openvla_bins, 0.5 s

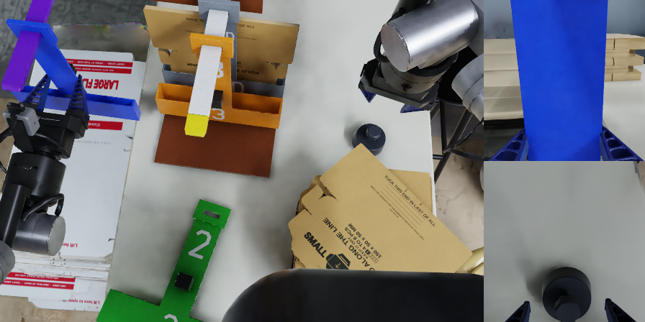R 266 -106 880, 8 15 99, 93 33 -13, 59. L -319 -150 861, 15 -96 24, 99 14 -5, 54. Camera 891, 0 -36 -93

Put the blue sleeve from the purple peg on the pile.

128 128 128 128 128 128 148 124 149 118 127 128 128 86
